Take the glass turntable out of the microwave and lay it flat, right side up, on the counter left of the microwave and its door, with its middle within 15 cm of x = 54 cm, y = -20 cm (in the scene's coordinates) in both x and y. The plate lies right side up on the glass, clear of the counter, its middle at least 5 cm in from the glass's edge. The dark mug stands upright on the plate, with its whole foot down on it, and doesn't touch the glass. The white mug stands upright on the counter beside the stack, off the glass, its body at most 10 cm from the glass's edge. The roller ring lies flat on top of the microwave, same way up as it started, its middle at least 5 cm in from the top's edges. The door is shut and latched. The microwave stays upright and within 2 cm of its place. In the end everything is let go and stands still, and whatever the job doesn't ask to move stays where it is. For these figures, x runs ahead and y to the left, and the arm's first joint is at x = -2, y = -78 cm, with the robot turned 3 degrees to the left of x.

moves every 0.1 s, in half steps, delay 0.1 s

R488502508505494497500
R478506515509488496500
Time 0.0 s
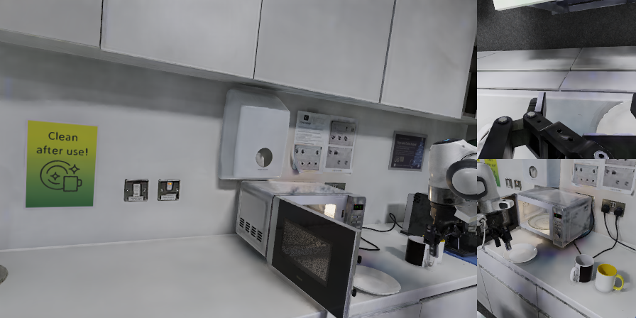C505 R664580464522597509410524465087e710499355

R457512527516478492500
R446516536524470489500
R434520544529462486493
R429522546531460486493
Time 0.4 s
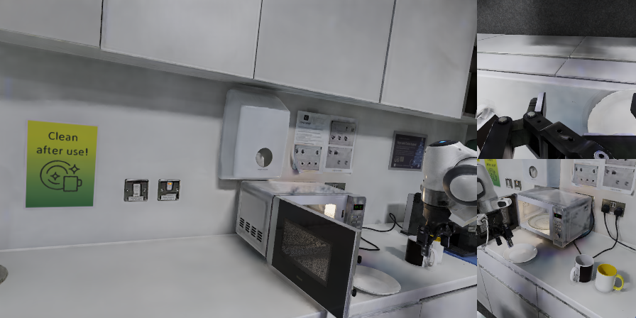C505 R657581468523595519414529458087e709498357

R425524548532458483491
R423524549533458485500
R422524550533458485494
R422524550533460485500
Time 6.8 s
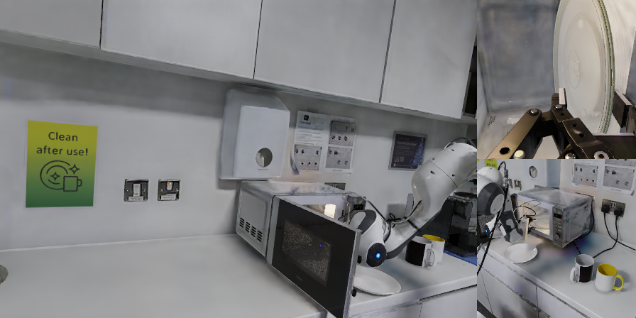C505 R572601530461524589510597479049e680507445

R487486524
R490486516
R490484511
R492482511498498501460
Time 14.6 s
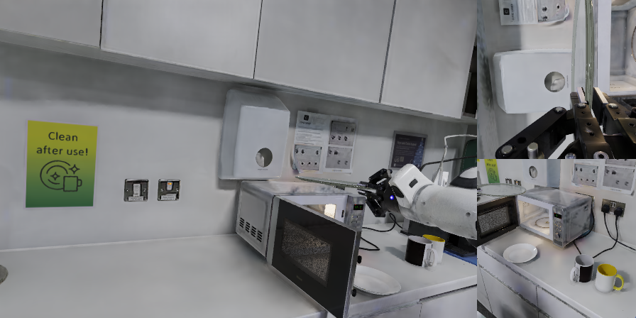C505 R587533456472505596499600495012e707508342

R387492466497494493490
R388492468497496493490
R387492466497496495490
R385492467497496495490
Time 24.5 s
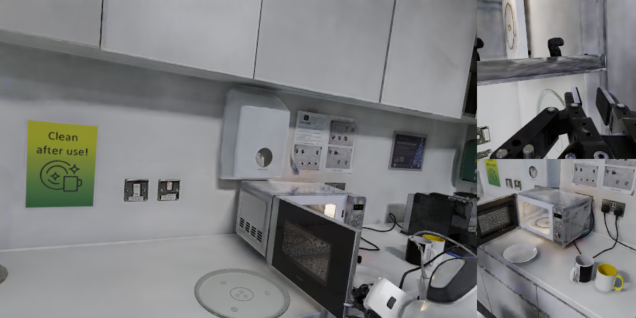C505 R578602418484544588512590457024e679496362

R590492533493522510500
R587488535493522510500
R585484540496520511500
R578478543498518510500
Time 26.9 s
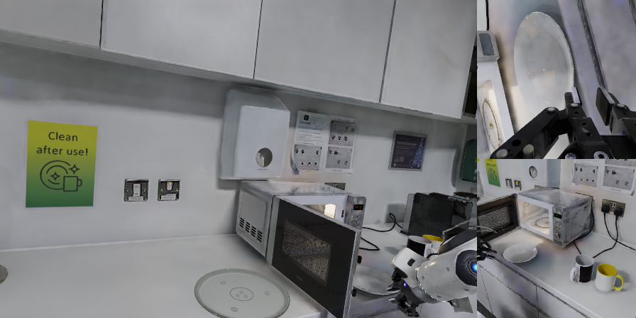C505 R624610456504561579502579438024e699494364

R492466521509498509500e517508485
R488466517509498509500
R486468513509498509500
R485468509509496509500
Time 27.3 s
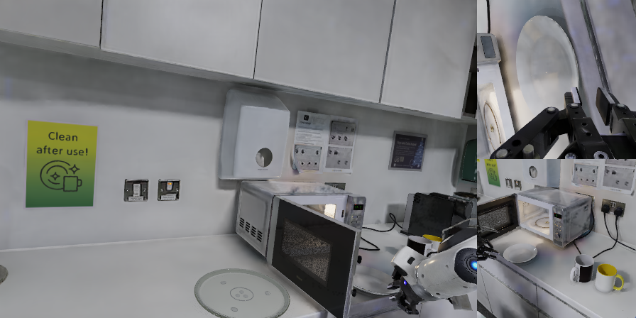C505 R625610458504561579502579438024e699494364

R485468509509496509500
R486470509507498510500
R489476505506500508500
R492484502505500506500
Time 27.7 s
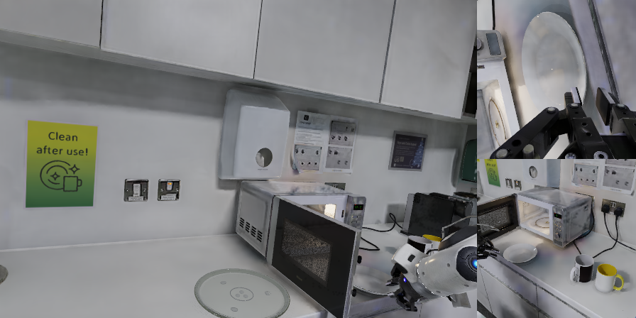C505 R624608459502560580502580440024e700494363

R495492498
hold
R501504497
R504506498
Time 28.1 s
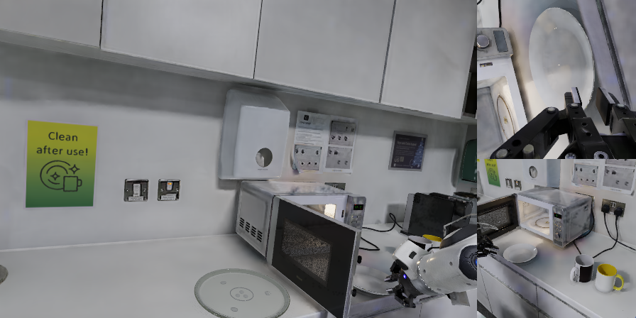C505 R622605459500558581499581442024e702495362

R504506498
R504506498
R502506499
R502504499
hold
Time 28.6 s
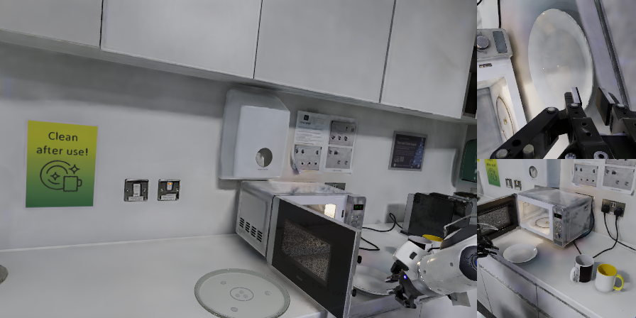C505 R623606459500558581499581442024e702495362

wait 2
R499518507
R499534516
R500548524
R501558530
R495548536496502500500
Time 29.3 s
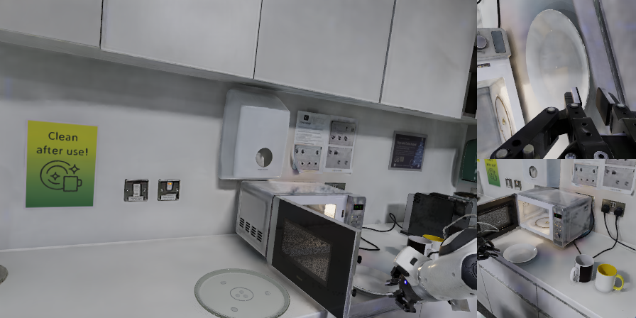C505 R624609461500557582500582443024e697494363

R489536538494502501500
R484522541494502501500
R485510543
R485504538
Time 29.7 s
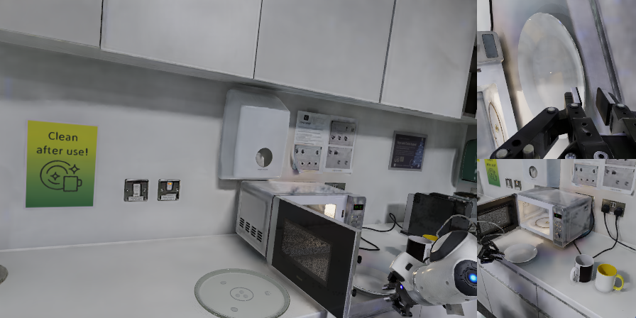C505 R625615465500558582501582442024e689492370

R487502535
R488500526
R489500518
R491498513
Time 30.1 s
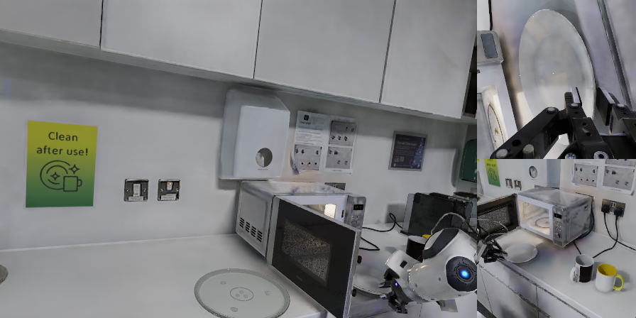C505 R624615469501558581501581442024e687491374

R492498511
R493496510498502501476
R493496510498502501476
R493498510498500501478
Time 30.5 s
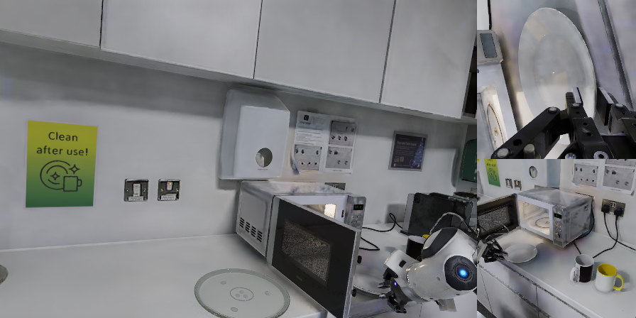C505 R624615469500558581500581442017e686491375

R497498508500500500487
R498498505
hold
hold
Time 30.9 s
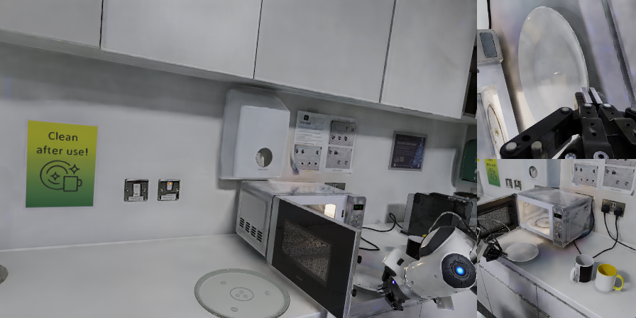C505 R623615470500559581500581441003e686490375

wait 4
R499480503
R499460503
R498436505
R498414505
R497422504e559516437
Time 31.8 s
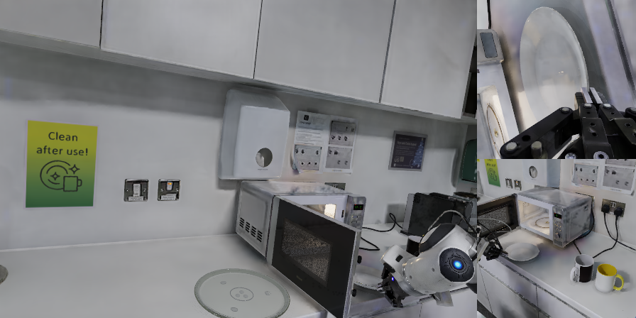C505 R623613471501560580500580440003e687491374

R499438498505500502497e548514447
R504460494
R507476492
R510482493
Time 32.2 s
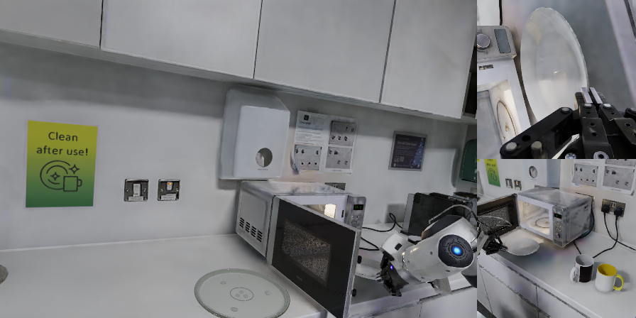C505 R621606472500560580500580440003e692491370

R511484495
R509484496
R507486497
R504490498
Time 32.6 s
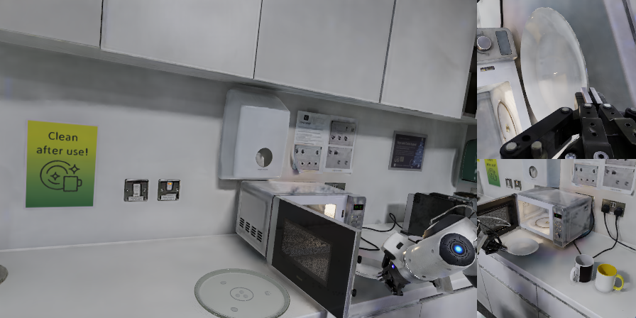C505 R622605471501560580500580440003e693492368

R503496501
hold
hold
R498504501
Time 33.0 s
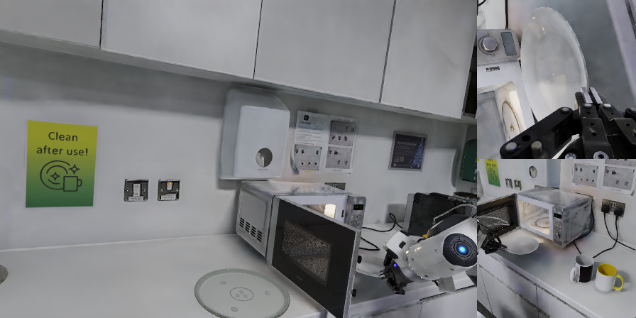C505 R623604471501558581500581442003e694493366

R496504502
R496504502
R496504502
R496504502
R496504502
R496504502
R496502502
R496500502
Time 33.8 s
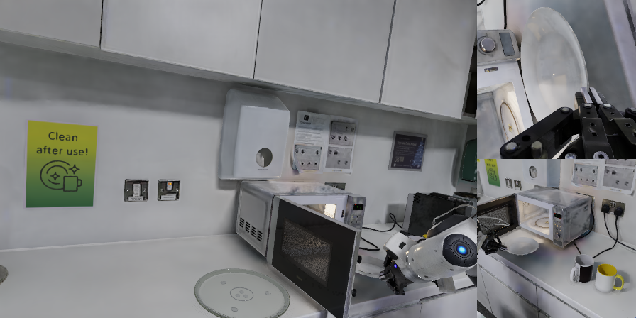C505 R623604471501559581500581441003e694493366

R497498504
R497498504
hold
hold
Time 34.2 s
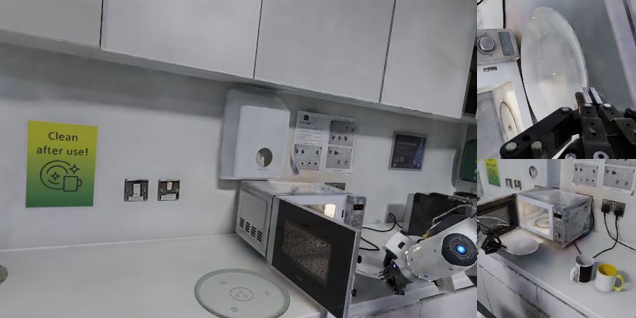C505 R623604471501559581500581441003e694492367

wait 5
R495478498502498499497
R490456498502496499497
R485428496502494499497
R481408493501494502497
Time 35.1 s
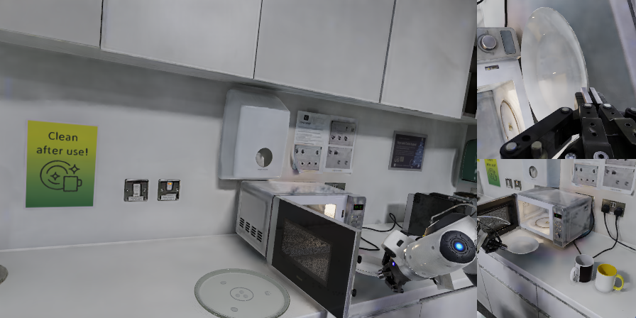C505 R622602472501559580501580441003e695493367

R482396489504494503497
R484392485504494503497
R489392485504494500497
R491394485503494501497
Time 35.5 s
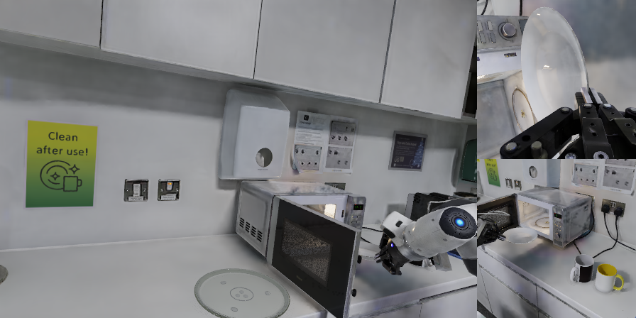C505 R618589472497559580502580441003e703494363

R491396485
R489398485500496500497
R488400484500496500497
R486402484499494498497
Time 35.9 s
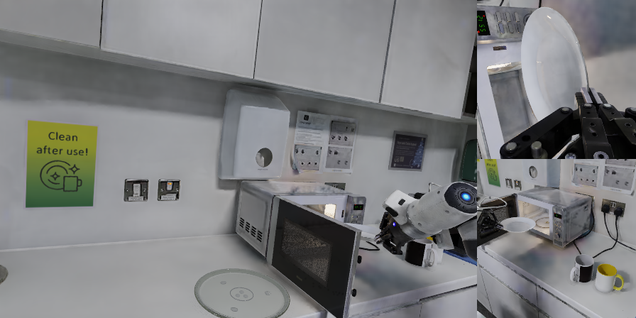C505 R615576472495558581503581442003e711497360

R483406483497494499497e551510509
R481408482497494499497
R473412480497494499497
R465416477497492499497
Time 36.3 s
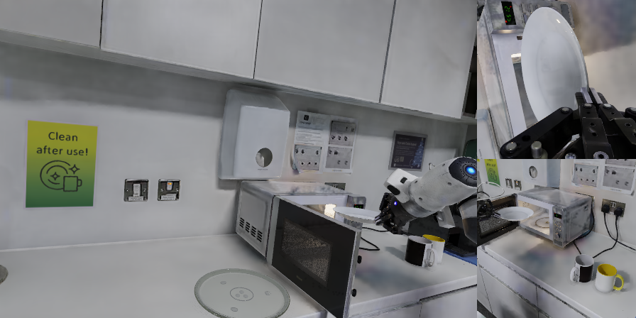C505 R612559471492557582506582443003e717498360

R453424471496492500497
R443432467496492500497
R430446464495490498497
R421460462494490496497
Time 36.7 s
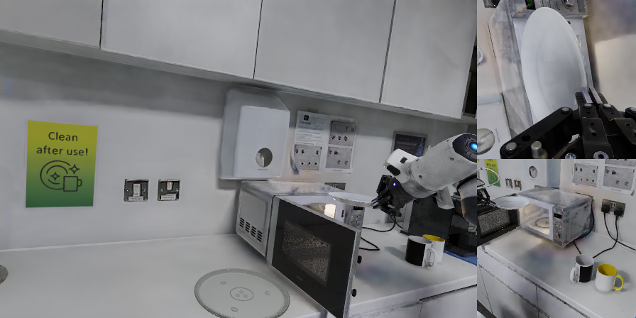C505 R605547468488556582507583444003e718498362

R410476458494490496497
R405488456492490497497
R400498456492492497497
R400504456492492497497
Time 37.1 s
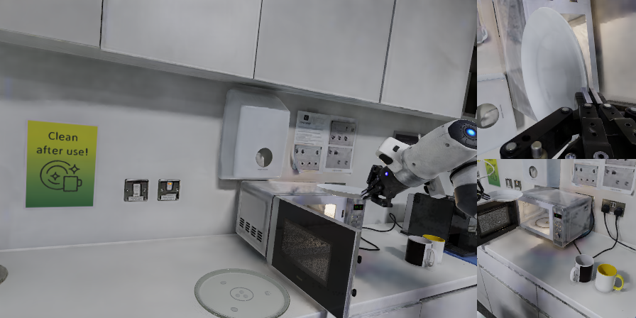C505 R594541463483556581511583445003e714495366

R397508455493492499497
R397510455493494499497
R400510456494494501497
R399508459496496500497
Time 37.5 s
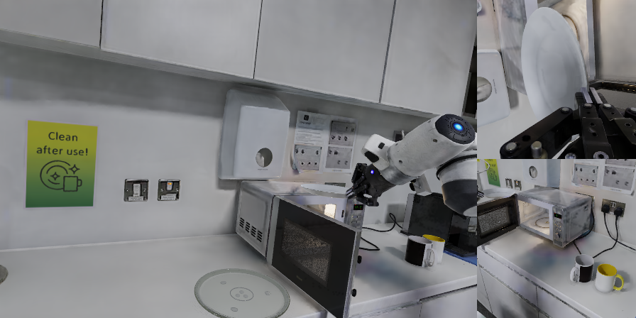C505 R580541457479557579516582445003e707492370

R400506461496496502497
R400504465498496501497
R399502468499496503497
R399502468499496503497
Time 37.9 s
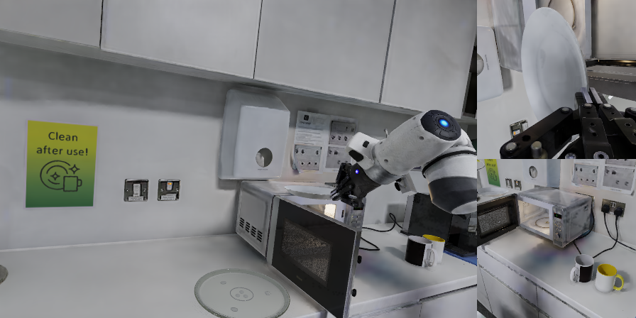C505 R569542452476559577519581444003e700490375

R398502466499496503497
R398502466499494503497
R397502464499494503497
R397504464498494501497
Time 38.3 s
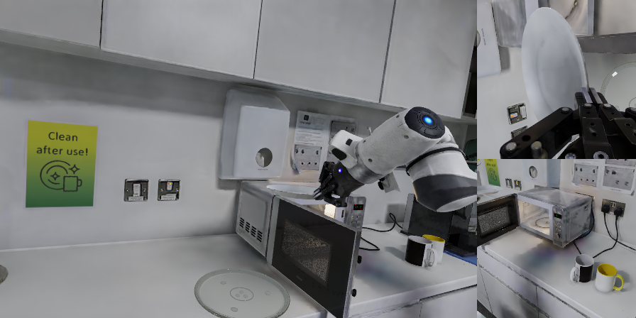C505 R554541446472558576521581446003e690489382

R397508464498496501497
R397514464498496501497
R397526464497494504497
R399536463497494504497
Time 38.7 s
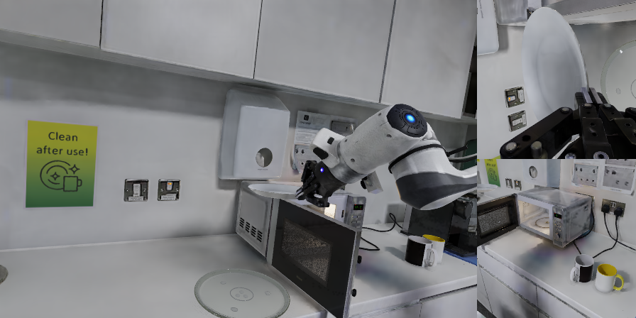C505 R541542441469558575524581447003e680489390

R409554465497496504497
R417566464496496502497
R431582466
R444590469
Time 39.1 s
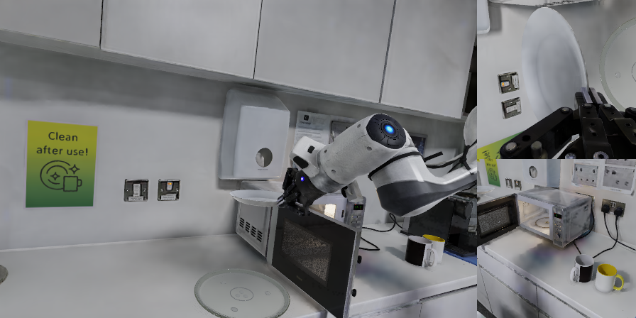C505 R529549438466558574526581448003e670492398

R459596473
R469598477
R479598479
R487598482
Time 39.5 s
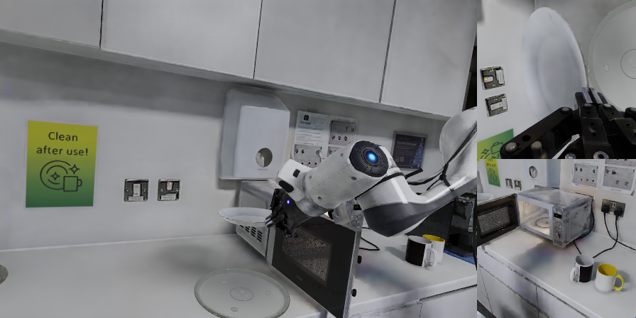C505 R524560436465560573527580447003e662495404

R492600482
R497602484
R499604483
R500604480
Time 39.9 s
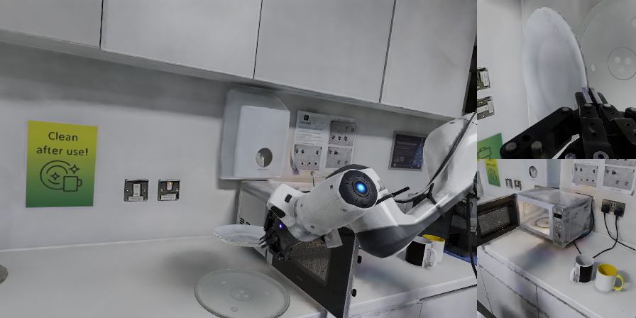C505 R522576436466560572527580446003e656499408

R500604480
R500604480
R500604480
R499598478
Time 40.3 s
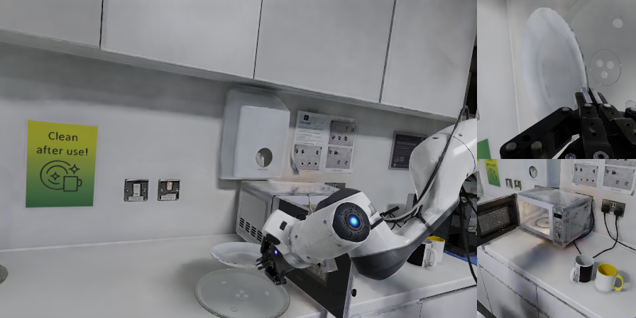C505 R521590436466560573526580446003e650503411

R499574478
R501564478
R500554480
R500548480
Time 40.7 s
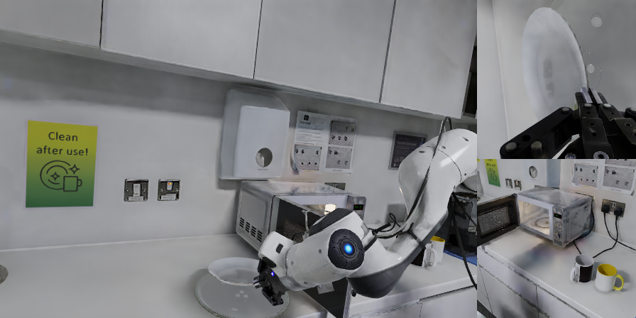C505 R521602436467560572527580446003e646507413

R500542480
R500538480
R500532480
R500530480
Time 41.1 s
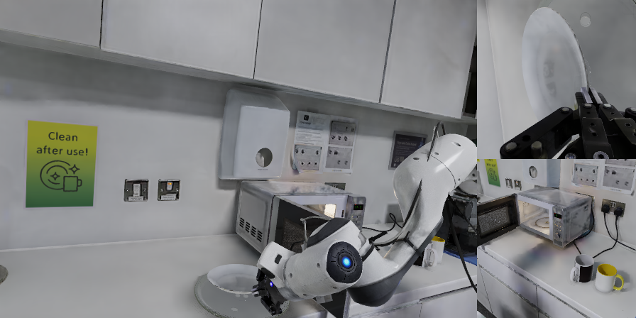C505 R521607436467560572527580446003e644509414

R500524480
R500524480
R500524480
R498524481
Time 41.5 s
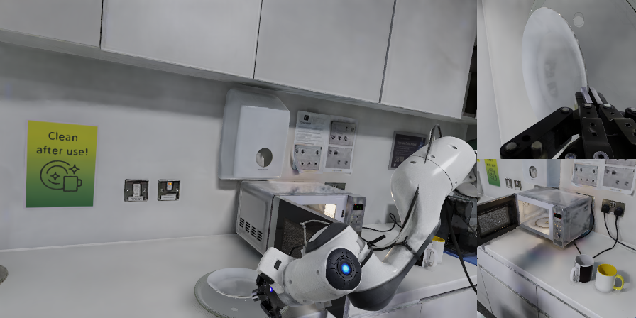C505 R521610436467560573526580446003e643510414

R498520481
R497514479
R499512478
R499512478
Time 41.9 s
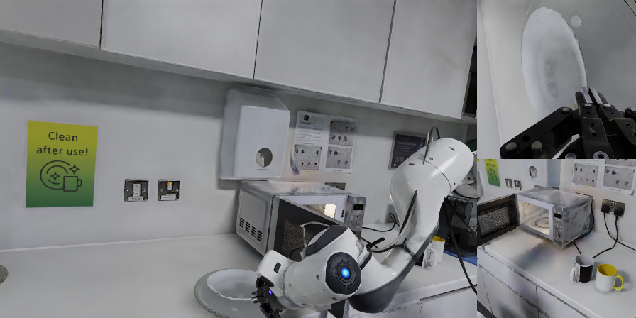C505 R521611436466560573526580446003e642511414

R500512480
R500512480
R500512482
R502510486
R504506494
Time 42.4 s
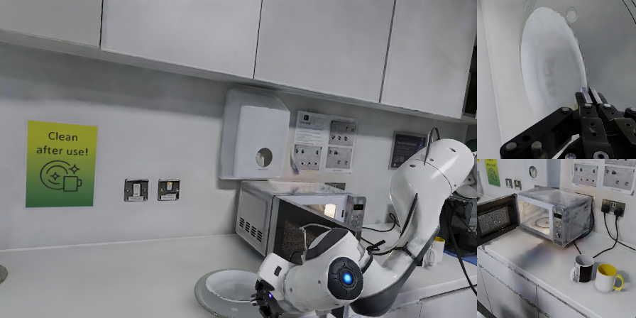C505 R520612434465559573525581447003e641511413

R504504498
R504504503
R504504503
R504504503
R504504503
R504504503
R504504503
R504502503
R503502501
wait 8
R502500499500498500514
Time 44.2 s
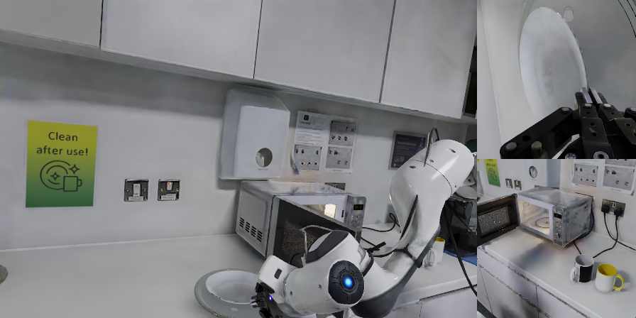C505 R520613433465559573525581447003e641511413

R502500499500498500512
R502500499500498500512
R498496496
R496494495
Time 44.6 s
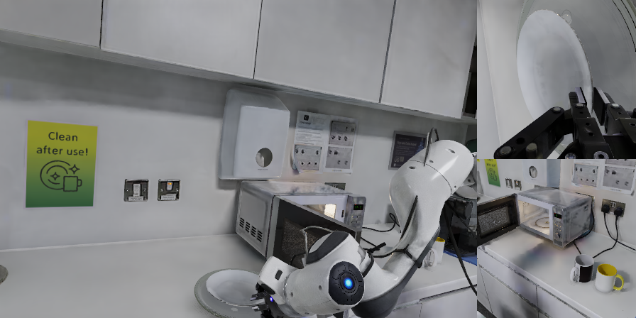C505 R521614434466559573526581447015e641511413

R496494495
R496494495
R496494497
R497496499
R498496501
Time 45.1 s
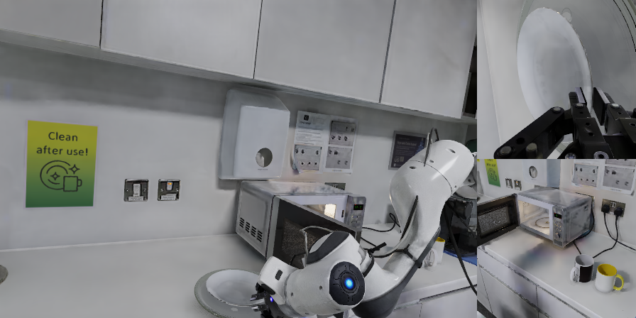C505 R521613433465559573526581447015e641511413

hold
R507486486
R513476472
R521462459
R529452453
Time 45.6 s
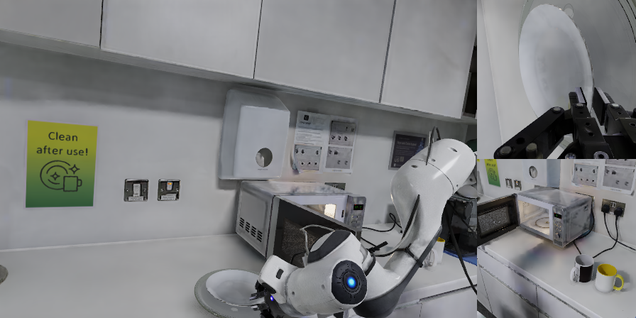C505 R520611431464558573526581448015e642510412

R534418464500506500510
R535392475500510500510
R532368494497516504509
R529356506496522506500
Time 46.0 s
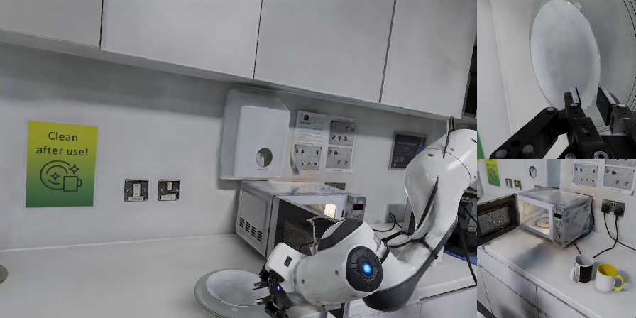C505 R521603426462558572523581447025e646506409

R526368514496522506500
R522384514494522505500
R517400512493520503500
R514410511493520503500
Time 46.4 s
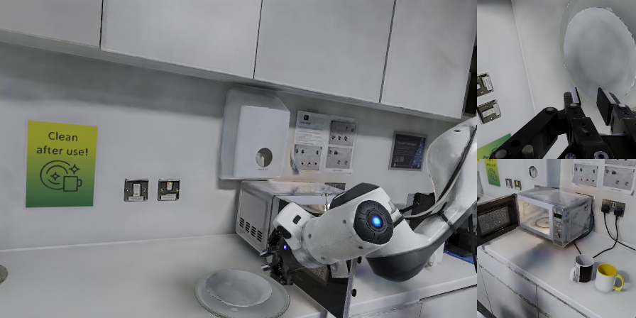C505 R523579427465556575511582443025e655499404

R511412510493520503500
R511412508491520504500
R511412510491520504500
R514412511489522505500
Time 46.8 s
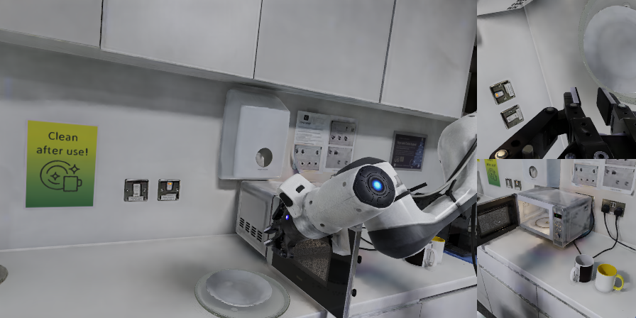C505 R524565429467556576500581441025e659497402

R521414517490522507500
R527416520488524508500
R539424528488526512500
R549432534487528515500
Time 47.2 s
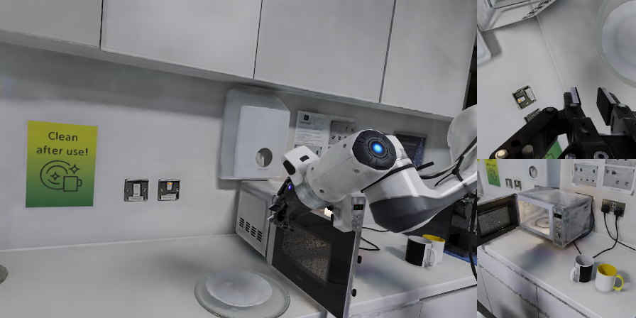C505 R525553431470555578490579440025e661495400

R564448543489530518500
R574460549490532520500
R584478553490532522500
R592490554490532522500
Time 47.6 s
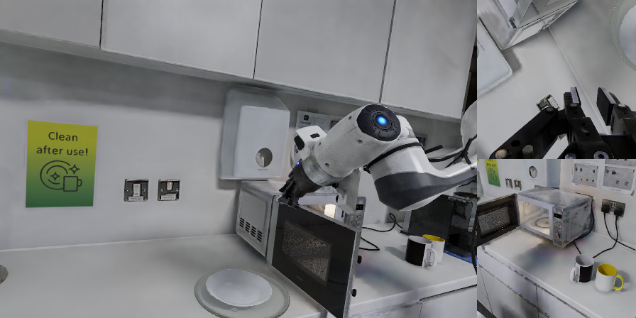C505 R532541439474555580472575440025e668492398

R595502553491528524500
R595508553491526524500
R598510554491526524500
R598510554491526524500
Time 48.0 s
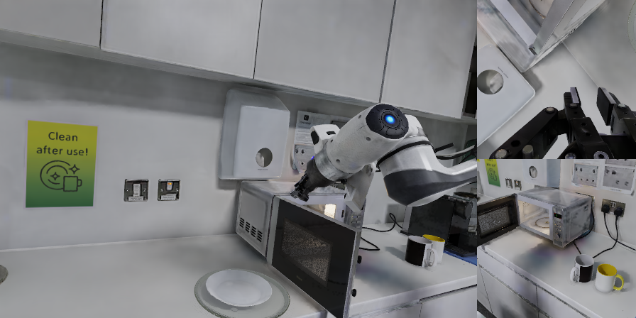C505 R543539447479554582455569443025e676490394

R597510552491526524500
R594510551492524526500
R593510549492524526500
R593510549492524526500
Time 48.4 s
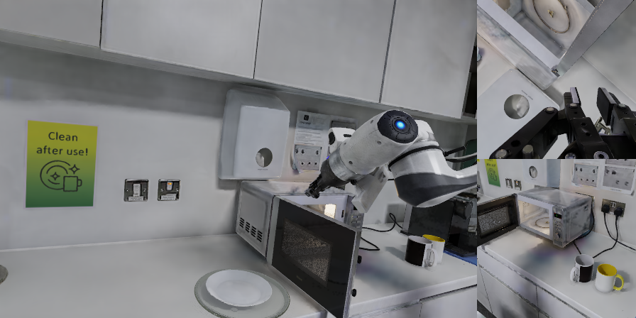C505 R555539457482552583440561449025e685489388

R591508548492524526500
R591508548492524526500
R588508547492524526500
R588508547492524526500
